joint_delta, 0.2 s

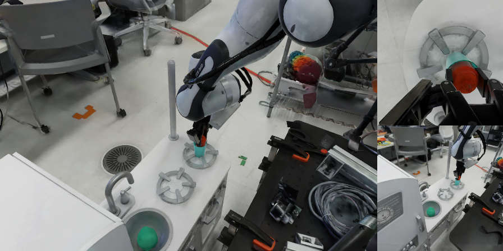R joints -7 69 -8 -88 16 155 -24, 613 -163 95, -2 0 -100, 0 100 0, 34. Camera 264 426 808, 41 -60 -68, -82 -57 0

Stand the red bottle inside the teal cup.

R494519503524501503500466
